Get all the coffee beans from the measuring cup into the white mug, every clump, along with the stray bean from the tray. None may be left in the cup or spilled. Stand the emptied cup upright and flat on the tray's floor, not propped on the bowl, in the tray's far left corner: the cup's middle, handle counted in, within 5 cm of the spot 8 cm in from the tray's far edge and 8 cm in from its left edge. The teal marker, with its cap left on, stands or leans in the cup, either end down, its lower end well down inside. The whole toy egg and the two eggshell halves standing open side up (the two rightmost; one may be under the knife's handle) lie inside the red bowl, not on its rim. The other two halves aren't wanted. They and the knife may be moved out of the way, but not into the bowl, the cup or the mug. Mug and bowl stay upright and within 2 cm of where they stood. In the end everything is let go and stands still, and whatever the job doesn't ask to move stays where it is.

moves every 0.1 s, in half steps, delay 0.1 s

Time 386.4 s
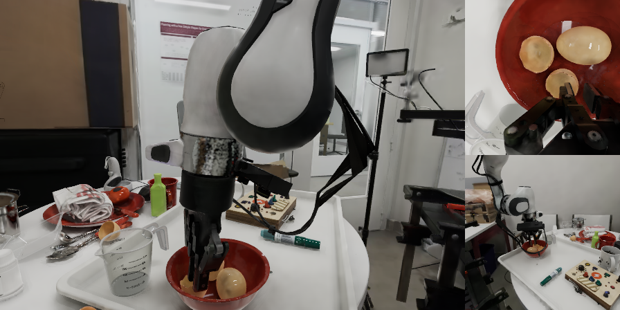C510 R487564336491600497542502409018e559408329

R522420531498526479516
R535416552500532473516
R547440568499534471513
R551468577500534473500
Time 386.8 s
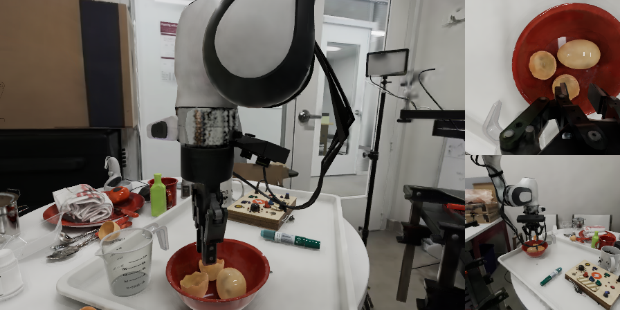C510 R491554342501600498531497405032e563402327

R545492569500530478500
R542504568500528478500
R541508569500528478500
R532508565498526479500
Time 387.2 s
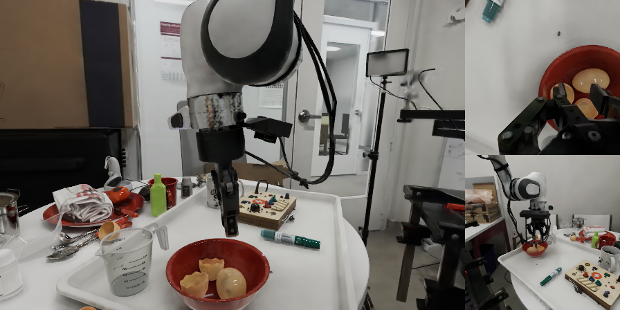C510 R500551353514599497514495401034e565399329

R528508571498526479500
R528510575500528478500
R522514572501526479500
R524516575500526478500
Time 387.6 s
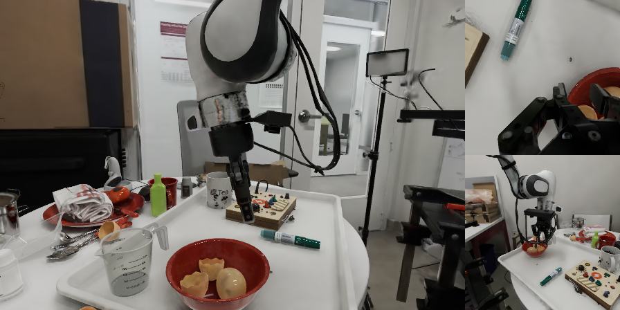C510 R508549364524597494498494400034e565400333

R525518577500526478500
R522520572500524478500
R520520573500524478500
R517520567499522480500
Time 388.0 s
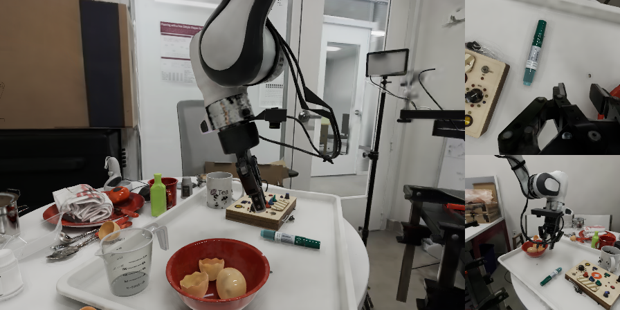C510 R515549374534594490483496402034e564402337

R512520561500520482500
R508520552499516485500
R498520537499510489500
R494522529500508491500
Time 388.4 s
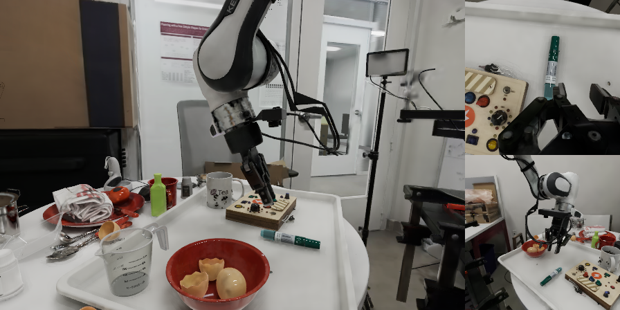C510 R521549383541590486472498404034e562405340

R492524524500508491500
R493524521498508492500
R494524523499506494500
R494524523499506494500
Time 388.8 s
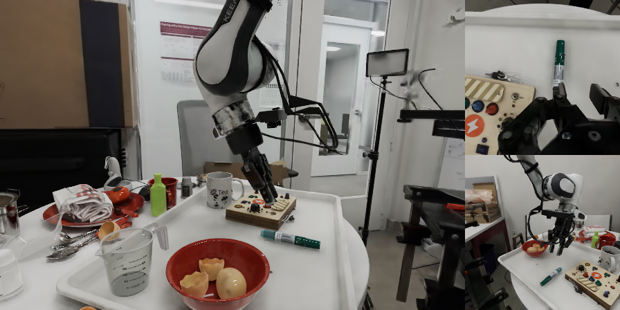C510 R522550386544589485468500405034e560408342

R493524521497506495500
R492524520497506495500
R488524517497504495500
R486522512
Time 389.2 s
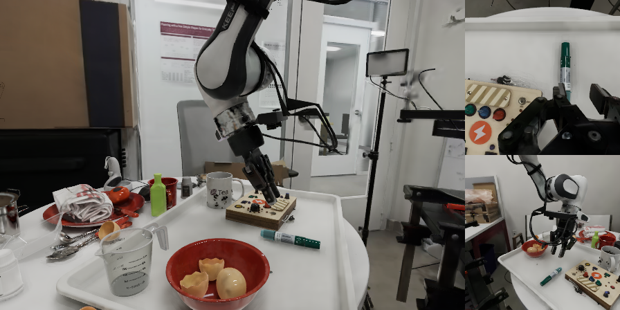C510 R524551389546587483464501407034e559410343

R483520506
R484520503
R484518503
R486516503
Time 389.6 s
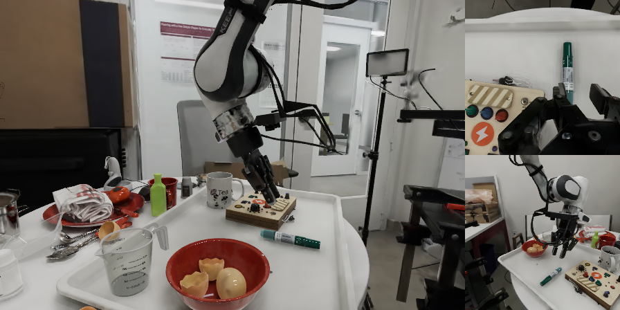C510 R524551390547587483464501407034e559411344

R488514499
R492510497
R493504495
R497500495
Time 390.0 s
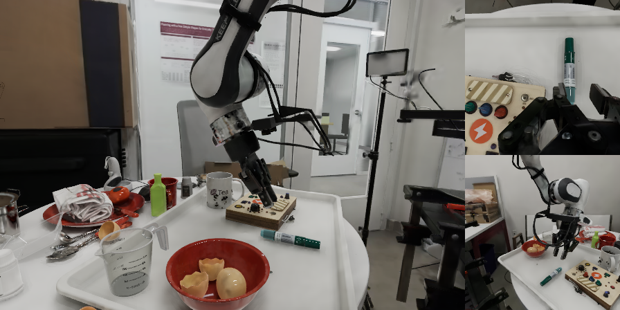C510 R522554391548586483464501407034e557414345

R497496495
R500496496
R500496496
R501496497
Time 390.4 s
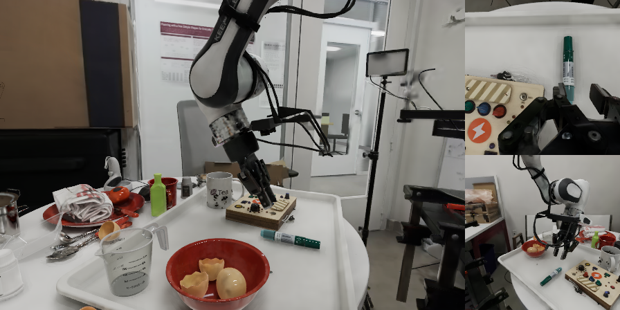C510 R522554390547586482464501407034e557414345

R501496497
R501496497
R503496496
R504496498
R504496498
R513524494
R520550490499498503500
R522558491
R521568498503496501500
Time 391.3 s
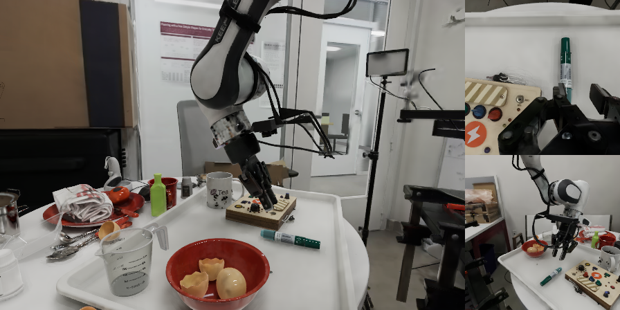C510 R522555389547586481464499407034e557414345

R519570502
R515566504
R511558504
R510550506
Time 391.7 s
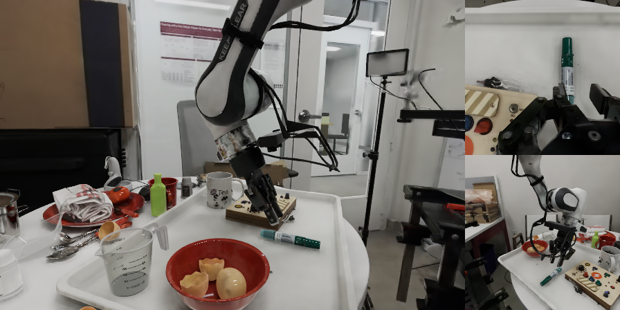C510 R526562387548586481465499407034e556417346

R506542508
R506538508
R504538509
R505538506
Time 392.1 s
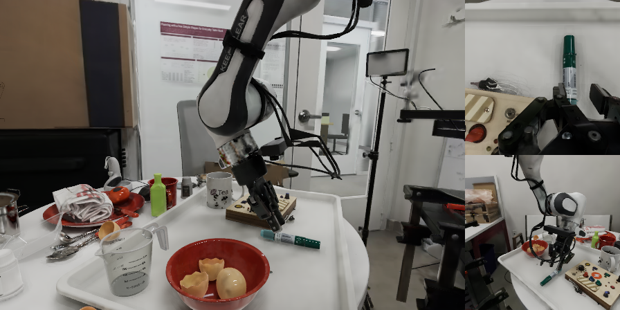C510 R527566387548586481465499406034e554420346

R505538506
R505536506
R504530507
R503524510
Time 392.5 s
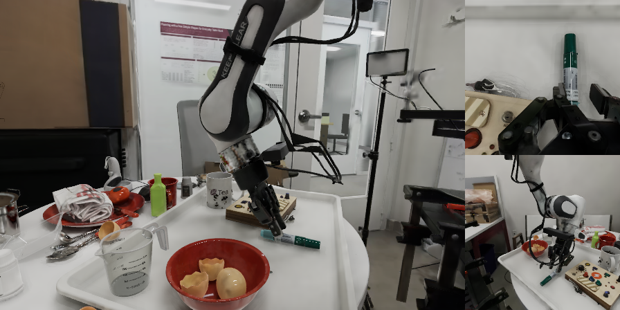C510 R528569386548586481465499406034e554421346

R501522511
R500520509
R502518508
R502512504
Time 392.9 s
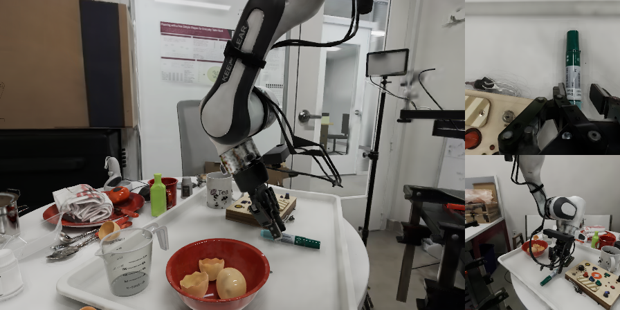C510 R528570387547586482465500406034e554422346

R501506502
hold
hold
hold
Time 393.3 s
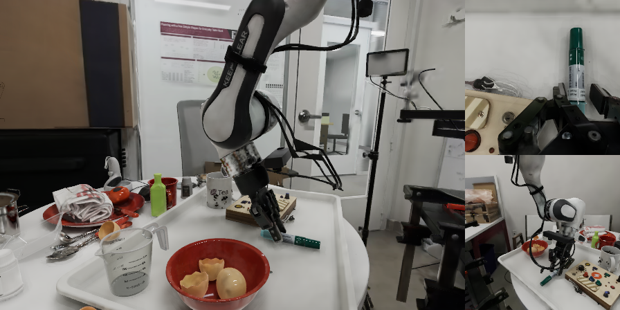C510 R528572388547587483465500406034e553423346

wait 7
R497496499500500500466
R499496498500500500466
R500498500500500500468
R500498500500500500478
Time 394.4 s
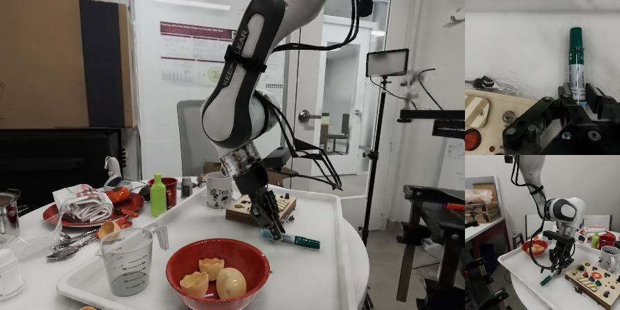C510 R528572388547587483465500406021e553423346

R502500499500500500479
R502500499500500500479
R502500499500500500479
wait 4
R502464499502498508490
R502428499503496516490
R498382496504494527490
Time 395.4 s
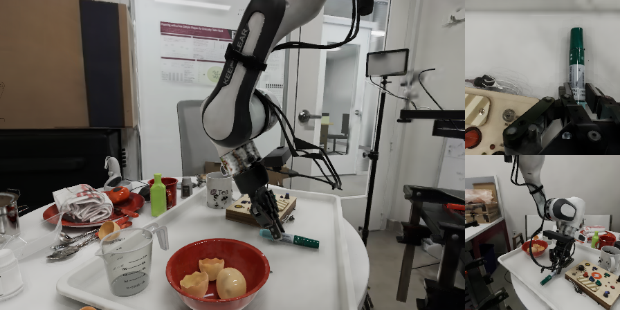C510 R527571388545588484466500406020e554421346

R496346493505492533490
R479334479507490541490
R464338467508490547490
R452374457509490545490
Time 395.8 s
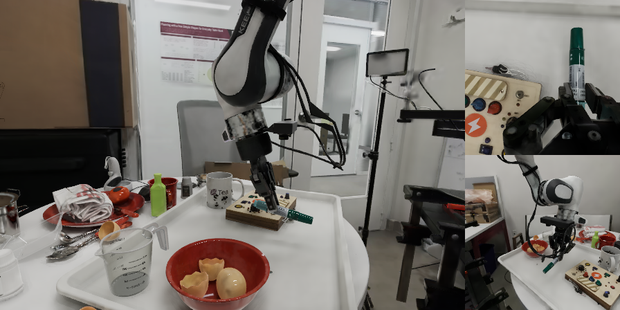C510 R522552388530595488470498405020e563404343

R446408453510490542490
R442438455508490539490
R432462458508490534490
R425476461507492532490
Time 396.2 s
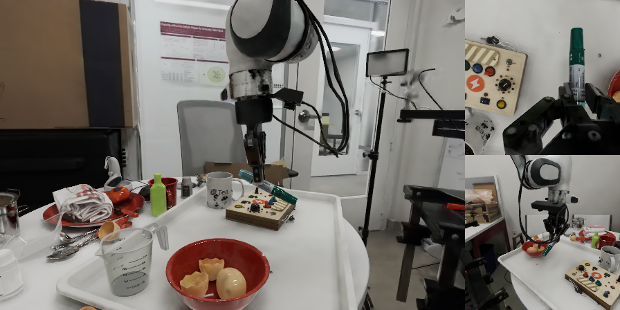C510 R513538382509599494475496403020e575391338

R417480463507492532490
R436486474506494526490
R434486475506492526490
R430484474507492528490
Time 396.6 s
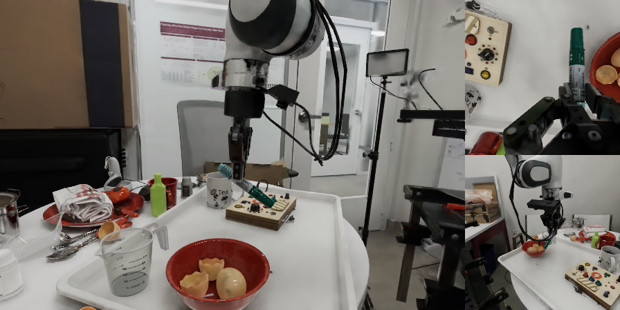C510 R501535376494600497480496402020e577389337

R418480469506492530490
R435484476503494525490
R433484477503494525490
R427484478506492526490
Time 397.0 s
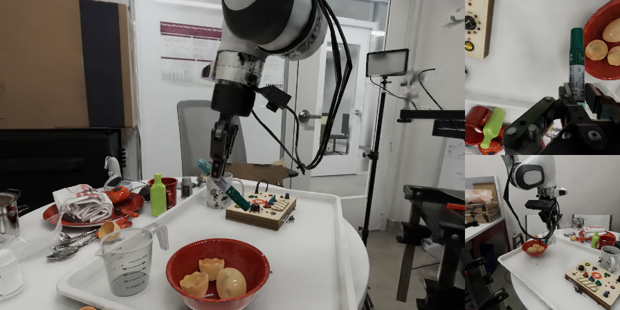C510 R492533371481598499483496402020e577389336

R414484475506492530490
R428490480505494524490
R423494480505494524490
R412494481506494526490
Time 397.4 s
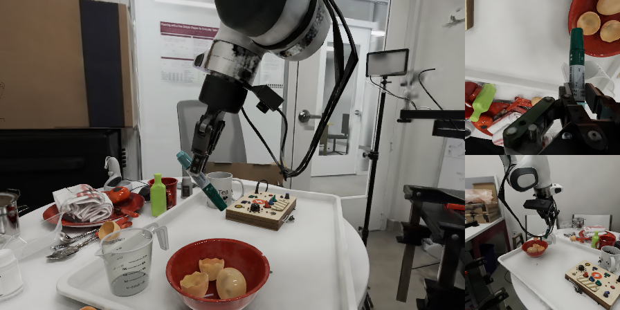C510 R481529365466594501487496401020e576390337

R399494476506492530490
R413500482505494524490
R409504482504494522490
R404504481504496522490
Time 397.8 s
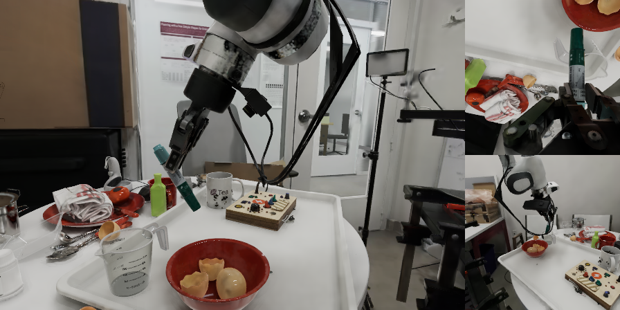C510 R472526360454589503491499400020e574392340

R397502477503496523490
R390504472501496520490
R386506472502498517490
R383510471501498511490
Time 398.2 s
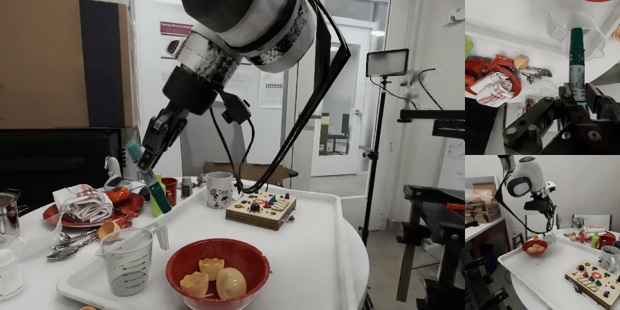C510 R461525355446584503494500400020e570397342

R381514467502500508490
R404528472
R426540476
R453550490
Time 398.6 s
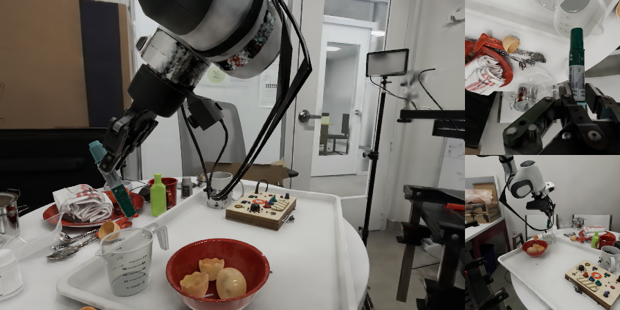C510 R448525350443582504496501400020e564402337

R472554503
R482552509
R487548509
R487546506
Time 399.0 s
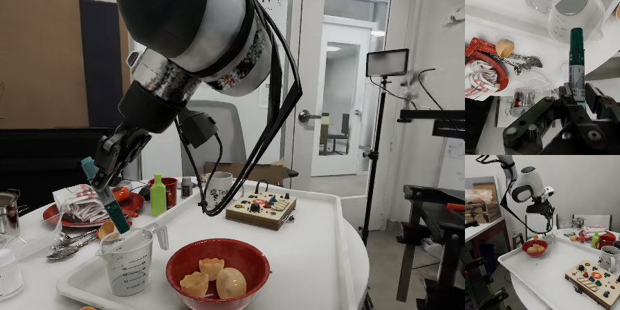C510 R447531349444583504495501400020e560407337

R488544504
R491544504
R491546504
R491546504
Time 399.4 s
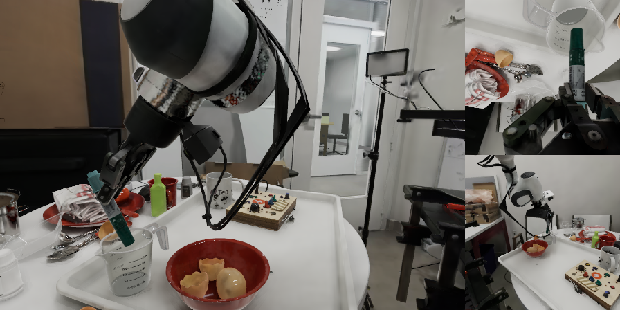C510 R449537349444583504493500400020e558410339

R493546504
R493544504
R493540504
R490534503
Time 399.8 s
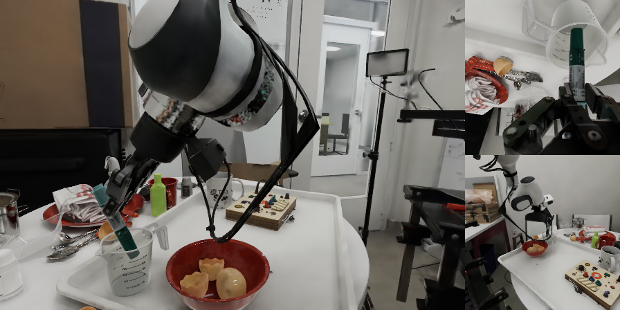C510 R451542349444583504493500400020e557413342

R488526504
R487522502
R487522502
R487524502
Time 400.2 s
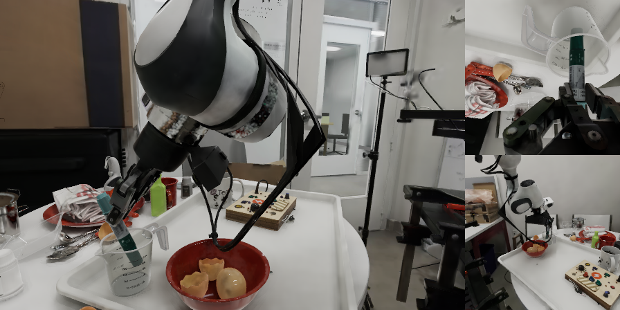C510 R452545349444583504493500400020e556415344

R490526503
R488522504
R487518504
R486512503
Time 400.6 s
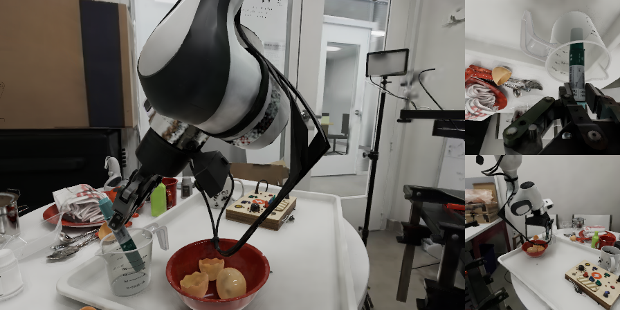C510 R452547349444583504493500400020e556417345

R484510503
R483508502
R484508503
R484510503
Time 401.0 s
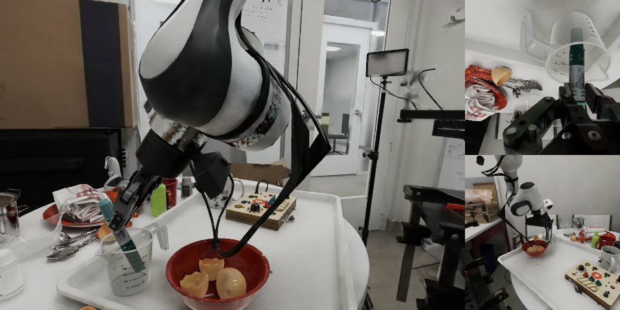C510 R452548349444583504494500400020e556417346

R487508504
R490506503
R495502498
hold
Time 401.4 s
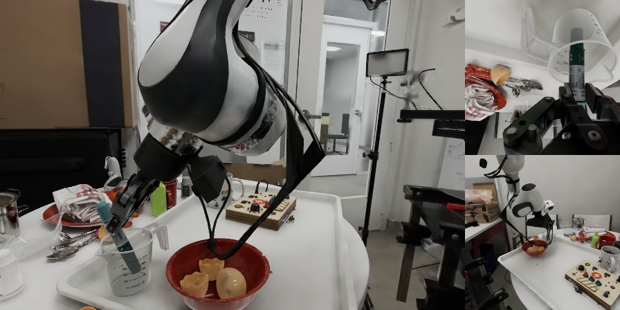C510 R451549349443582503494500400020e555420347

R501498497
hold
hold
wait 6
R503498501500500500520
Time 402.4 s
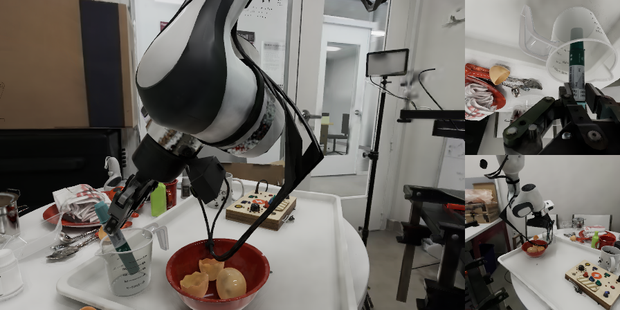C510 R450549349442582503494500400020e555420347

R503498501500500500520
R503498501500500500520
R503498501500500500513
hold
